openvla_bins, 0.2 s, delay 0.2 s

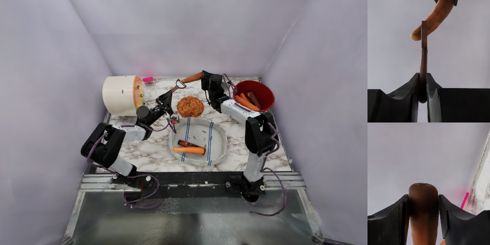R 120 -274 852, 0 -76 65, -6 65 76, 39. L -68 -151 773, 75 -64 15, 16 39 91, 10. Camera 853, 0 -49 -87

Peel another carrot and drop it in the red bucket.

128 128 128 128 128 128 0 128 128 128 128 128 128 0
